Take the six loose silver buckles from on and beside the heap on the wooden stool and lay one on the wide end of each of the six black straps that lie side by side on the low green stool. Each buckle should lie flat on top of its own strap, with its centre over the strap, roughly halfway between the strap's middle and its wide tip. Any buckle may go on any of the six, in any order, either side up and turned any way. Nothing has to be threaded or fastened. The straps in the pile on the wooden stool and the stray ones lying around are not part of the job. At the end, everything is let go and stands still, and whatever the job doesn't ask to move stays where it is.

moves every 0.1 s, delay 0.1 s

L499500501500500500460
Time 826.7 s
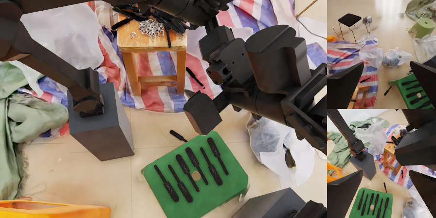C568 R522621313447563557574502567086 L533619344571570513518501402087

L497500502500500500460
L496500503500500500460
L496499503500500500478
L497499502
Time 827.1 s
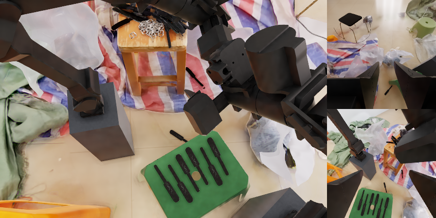C568 R522621313447563557574502567086 L532619346570570514518501402028

hold
hold
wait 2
L499503504500499501500
L496512515501496505500
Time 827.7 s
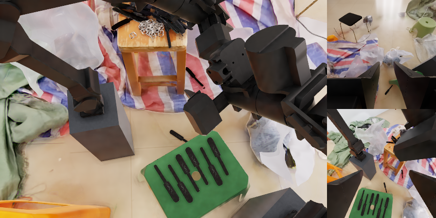C568 R522621313447563557574502567086 L531619346570570514518501402026

L490525531501492510500
L482538546500489515500
L473548555498486519500
L461553559496484522500
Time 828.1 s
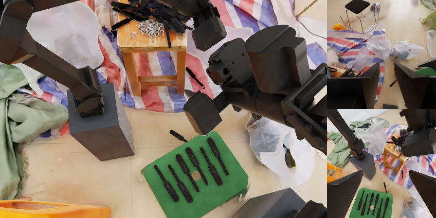C568 R522621313447563557574502567086 L526630360556580522529505405026

L450556558494484523500
L440555552491484523500
L433553543488484522500
L430548532486484520500
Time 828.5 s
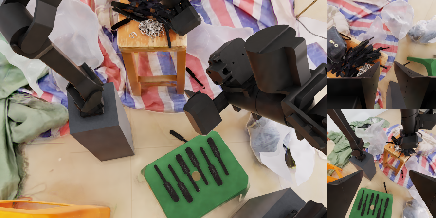C568 R522621313447563557574502567086 L505650381524595521548508412026

L432542521485485517500
L439535510485487513500
L449528504487490509500
L462520500490493506500
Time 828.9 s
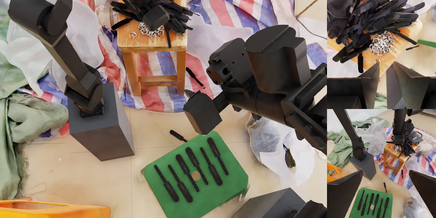C568 R522621313447563557574502567086 L480665388500600504563503422026

L478512498493496504500
L492504499497498502500
hold
hold
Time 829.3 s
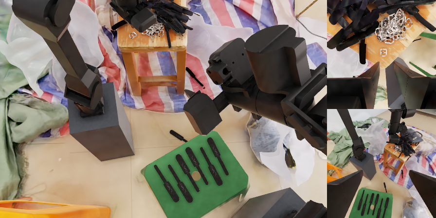C568 R522621313447563557574502567086 L472669387495600495566500425026

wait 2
R505500504500502500500
R517500515500507500500
R535500527500514500500
R552500535500520500500
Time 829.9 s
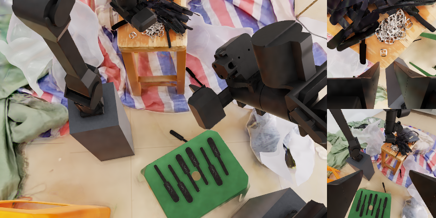C568 R526621317451563560578502562086 L472669387495600495567500425026

R564499537500524500500
R571499534500525500500
R572499528500524500500
R567500520500522500500
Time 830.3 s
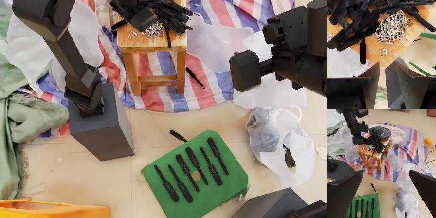C568 R548621329470563571593502538086 L472669387495600495567500425026

R554499511500517500500
R534500505500511500500
R514500502500505500500
hold
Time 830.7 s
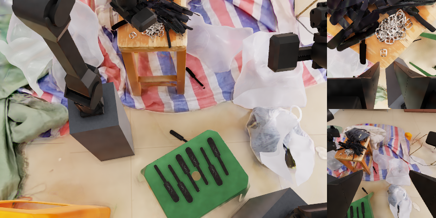C568 R569621334488563576599502513086 L472669388495600495567500425026

hold
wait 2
L499506501
L500512501
L500516501
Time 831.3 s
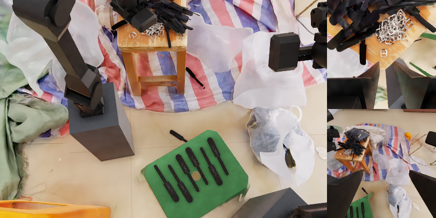C568 R569621334489563576599502513086 L472670388495600496567500425026

L500516501
L500511500
L499511501501500500500
L499513501
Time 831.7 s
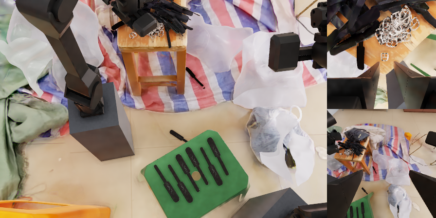C568 R569621334489564576599502513086 L472675388495600496567500426026

L499516501
L500515501
L500511501
L500509500
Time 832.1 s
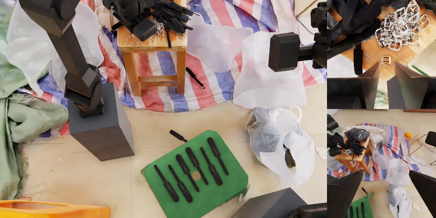C568 R569621334489563576599502513086 L472680389495600497567501426026

L500510500
L499509499
L500505500
L499502499500499500495
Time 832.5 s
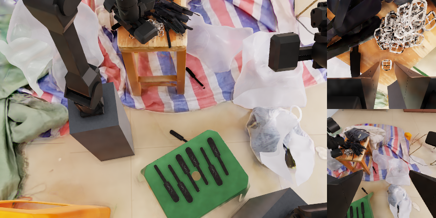C568 R569621334489563576599502513086 L472684389495600497567501426026

L500501500500499500495
L500501500500500500495
L499501500500500501495
L499501499500500501495
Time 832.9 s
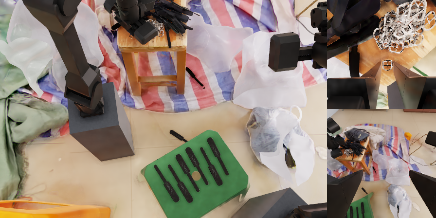C568 R569621334489563576599502513086 L472684389496600496567500426019

L499500500500500500495
L499501500500500500495
L499501500500500500495
L499498499500500501508
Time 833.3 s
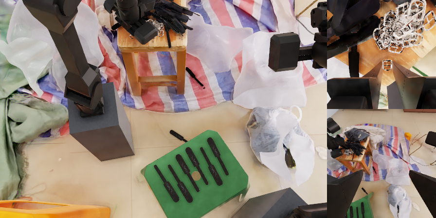C568 R569621334489563576599502513086 L472684389496600496567500426016

L499495500
L500491500
L500487499
L501485500
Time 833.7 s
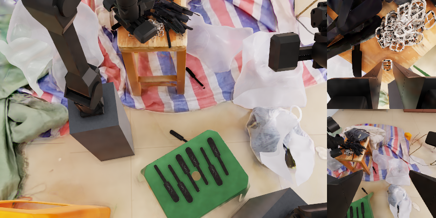C568 R569621334489563576599502513086 L471682389494600497567502426016

L501485500
L501484500
L500484499
L500484499
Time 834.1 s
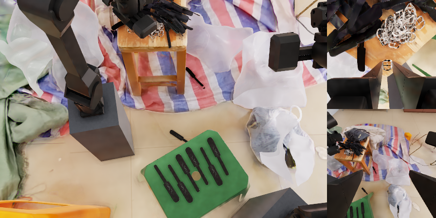C568 R569621334489563576599502513086 L472676389494600497567502426016

L500484500
L500489500
L501495500
hold
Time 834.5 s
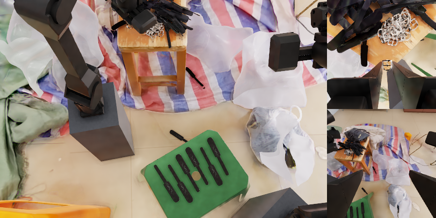C568 R569621334489563576599502513086 L472671389494600497567502426016

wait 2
L502499499
L507500498
L514502496
L522503493500501499500
L528505490
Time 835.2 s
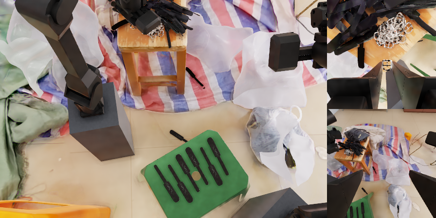C568 R569621334489563576599502513086 L475671388494600497567502425016

L534506486500501499500
L539508481499502499500
L543508476
L546509469499502499500
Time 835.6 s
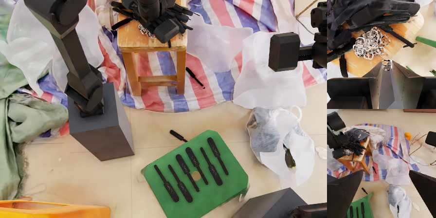C568 R569621334489563576599502513086 L487674383495600498565501424017

L547510463
L546511456499502499500
L545512449499503499500
L542512443
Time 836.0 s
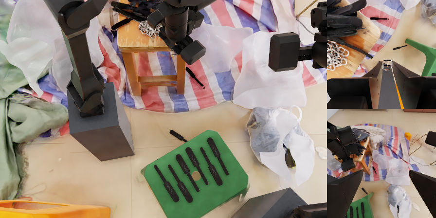C568 R569621334489563576599502513086 L505678369496600497564501423017

L537513436499502500500
L531514431499503500500
L525513427499503500500
L517514425499502500500
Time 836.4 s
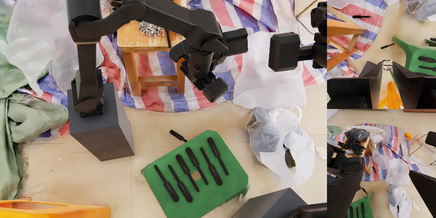C568 R569621334489563576599502513086 L521684340496600497560501420017

L509514423499502500500
L502514423499502500500
L495513425499502500500
L488513429499502500500
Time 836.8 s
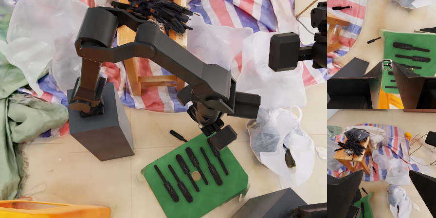C568 R569621334489563576599502513086 L524690310496600498557500418017

L483513433499502500500
L478512438499502501500
L475511444
L475510452499501501500
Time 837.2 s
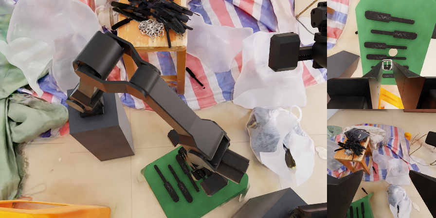C568 R569621334489563576599502513086 L517695285496600498555500416017

L475510458499502500500
L477508466
L480506474
L485504482
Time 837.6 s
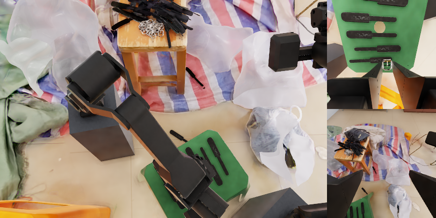C568 R569621334489563576599502513086 L507698269496600497553500415017

L491503490500501501500
L496501496
hold
hold
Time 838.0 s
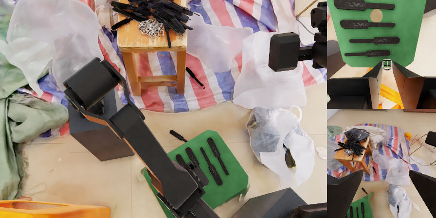C568 R569621334489563576599502513086 L504699266496600497553500415017

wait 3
L499505503
L498510506500499500500
L498513509
L497513509
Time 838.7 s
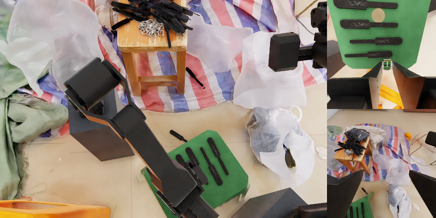C568 R569621334489563576599502513086 L504701267496600497553500415017

L497513509
L498511508500499500500
L498512504
L499512501
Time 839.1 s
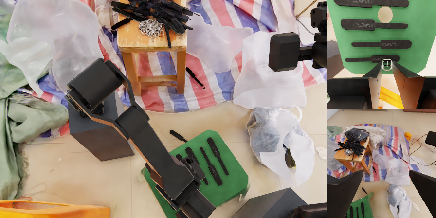C568 R569621334489563576599502513086 L503706270496600497554500416017

L499508500
L500507500
L500508501
L500507501
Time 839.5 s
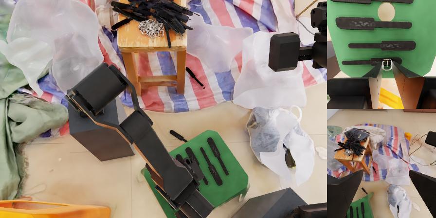C568 R569621334489563576599502513086 L503709270496600497554500416017

L499504501
L499502500500500500514
L499501500500500500511
hold
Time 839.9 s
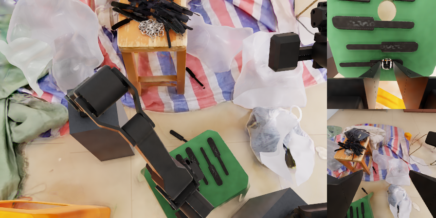C568 R569621334489563576599502513086 L503711270496600497554500416027

hold
hold
hold
hold
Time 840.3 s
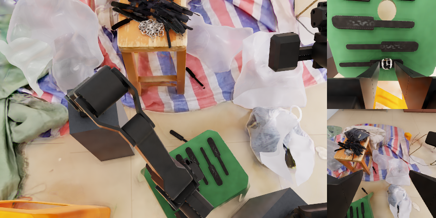C568 R569621334489563576599502513086 L503711270496600497554500416027

hold
L500496500
L501492500
L500488500
L500485500
L500484500
L500484500
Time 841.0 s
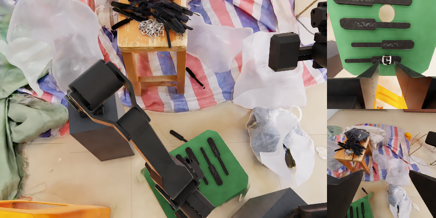C568 R569621334489563576599502513086 L503707271496600497554500416027

L501489500
L500495500
hold
hold
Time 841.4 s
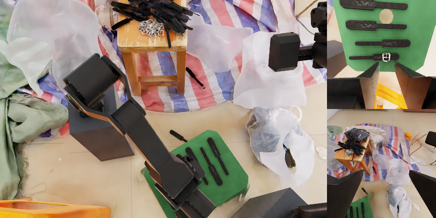C568 R569621334489563576599502513086 L503703271496600497554500416027

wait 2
L502499501
L507498506
L514496513
L520494521
L525492528500499499500
L528490536
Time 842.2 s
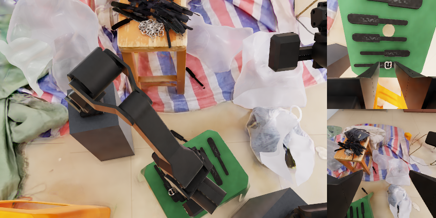C568 R569621334489563576599502513086 L509701277496600497555500416027

L529489544499500498500
L529488552
L527487559500499498500
L524485566
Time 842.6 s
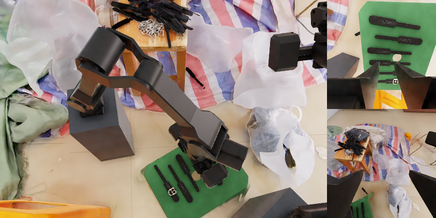C568 R569621334489563576599502513086 L520696295497600495555497417027

L519484571501499498500
L514483576501500497500
L505484579501500497500
L497484581501499498500
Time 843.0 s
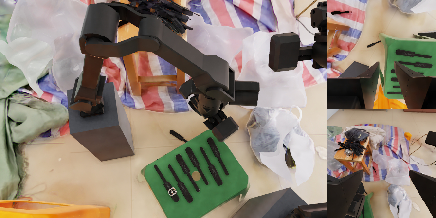C568 R569621334489563576599502513086 L527690324500600495557496418027

L489483580502499498500
L481482579503499498500
L473483576503500498500
L466484571503500499500
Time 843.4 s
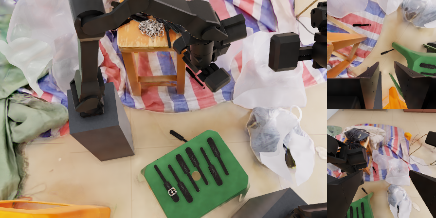C568 R569621334489563576599502513086 L522683355503600497558496419027

L461485565503500499500
L459485557503499499500
L456486551503499500500
L456487543503500501500
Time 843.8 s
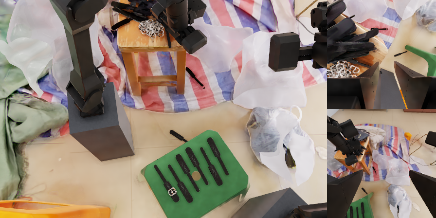C568 R569621334489563576599502513086 L507677380504600500559498419027

L457488536503500500500
L460490529503500500500
L465491522503500500500
L472493516
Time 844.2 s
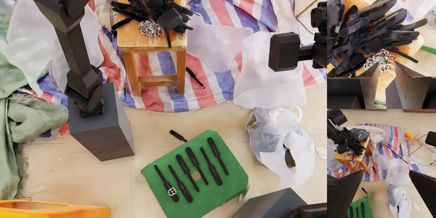C568 R569621334489563576599502513086 L492673393505600503560500420027

L479495511501500501500
L488498506
L496499502
hold
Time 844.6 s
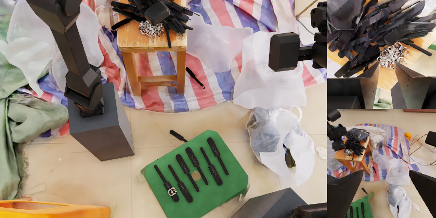C568 R569621334489563576599502513086 L483671398504600505559501420027

hold
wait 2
L500506501
L501512501
L501516501499501500500
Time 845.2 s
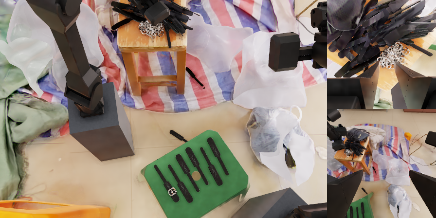C568 R569621334489563576599502513086 L483672398505600505559501419027

L502516501
L502516501499502500500
L501511501
L501509500
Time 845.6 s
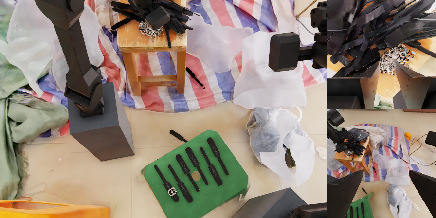C568 R569621334489563576599502513086 L484678399504600504558501418027

L501510500
L500509500
L500506500
L500502500500500500495
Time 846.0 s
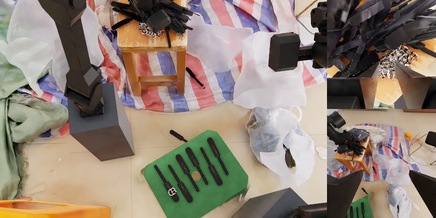C568 R569621334489563576599502513086 L484681399504600504557501418027

L500501500500500500495
L499502499500500500495
L499502499499500500495
L499502499499500500495
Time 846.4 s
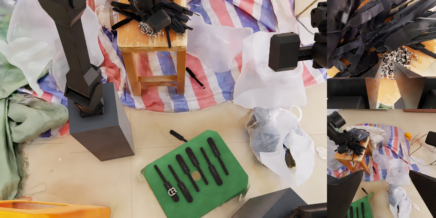C568 R569621334489563576599502513086 L485681399505600504557500418019

L499501499500500500495
L499501499500500501495
L500501499500500501495
L499499500500500500508
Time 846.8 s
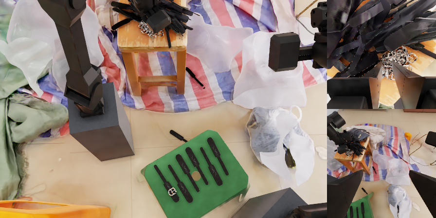C568 R569621334489563576599502513086 L485681399505600504557500418016

L499496499
L499491499
L499487499
L499484500
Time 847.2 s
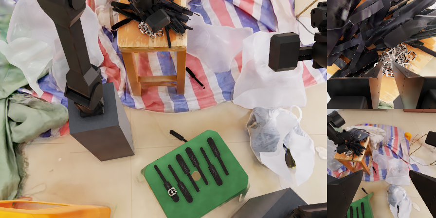C568 R569621334489563576599502513086 L484679399505600503557500418016

L499484499
L499484499
L499484499
L500488500
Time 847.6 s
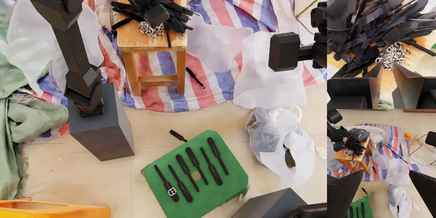C568 R569621334489563576599502513086 L483674398505600503557500418016

L500494500
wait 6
L503500500
L508502497
L517503493499500500500
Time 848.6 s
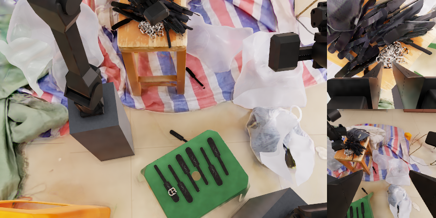C568 R569621334489563576599502513086 L484671398505600504557500418016

L525506487
L532507483498500500500
L537509477
L541510470497500500500
